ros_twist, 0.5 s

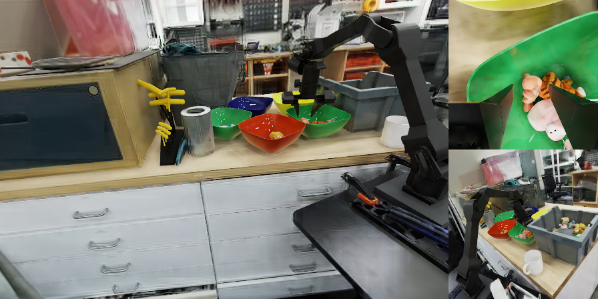R 451 -36 71, 16 -9 -98, -53 -85 -1, 49. Camera -187 571 393, 82 -32 -48, -40 -91 -8

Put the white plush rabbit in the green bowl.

twist: {linear: {x: 0.001, y: -0.001, z: 0.026}, angular: {x: 0.00, y: -0.01, z: -0.01}}
gripper: {position: 0.049}
